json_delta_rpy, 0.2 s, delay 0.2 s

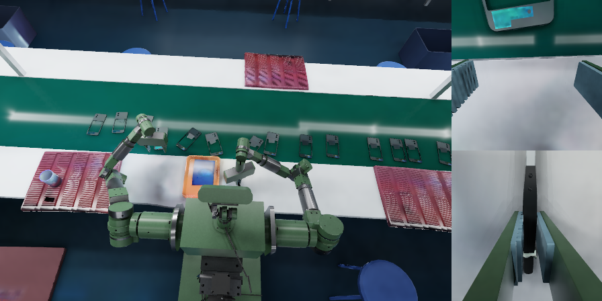R 326 -66 15, 0 -1 -100, 42 -91 1, 11. L 469 394 61, 0 -3 -100, -3 -100 3, 86. Camera -193 2 1247, 50 1 -87, 5 -100 2

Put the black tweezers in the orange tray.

{"right": {"position": {"x": 0.0, "y": 0.8, "z": 13.4}, "rotation": {"roll": 0.0, "pitch": 0.0, "yaw": -0.3}, "grip": 0.07}}
